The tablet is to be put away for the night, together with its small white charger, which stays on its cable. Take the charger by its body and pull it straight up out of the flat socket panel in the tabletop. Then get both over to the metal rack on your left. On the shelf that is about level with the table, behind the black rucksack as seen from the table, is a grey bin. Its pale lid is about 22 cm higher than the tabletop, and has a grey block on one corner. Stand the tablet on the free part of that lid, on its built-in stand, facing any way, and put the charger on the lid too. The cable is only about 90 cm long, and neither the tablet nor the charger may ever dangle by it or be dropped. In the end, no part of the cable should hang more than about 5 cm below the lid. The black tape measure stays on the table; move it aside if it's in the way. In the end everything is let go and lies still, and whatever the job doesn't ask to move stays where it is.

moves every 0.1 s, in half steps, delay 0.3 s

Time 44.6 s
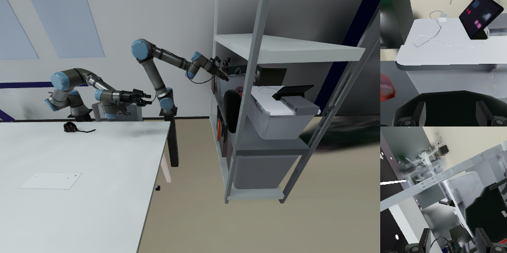C534 R436598469599515499487590543056 L572595554584555499498500400061

hold
hold
hold
hold
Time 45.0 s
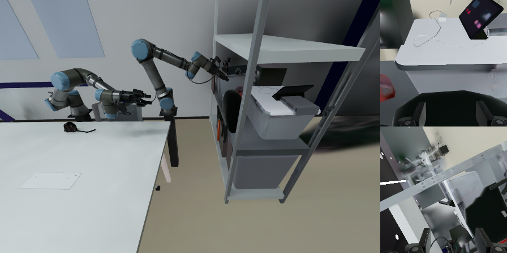C534 R436598469599515499487590543056 L572595554584555499498500400061

hold
hold
hold
hold
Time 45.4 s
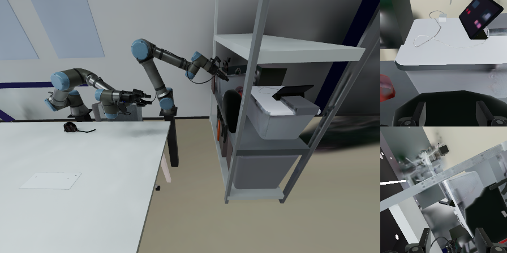C534 R436598469599515499487590543056 L572595554584555499498500400061

hold
hold
hold
hold
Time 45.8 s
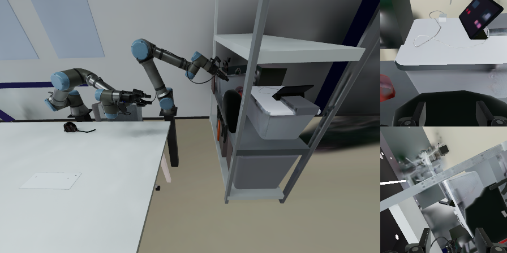C534 R436598469599515499487590543056 L572595554584555499498500400061

done
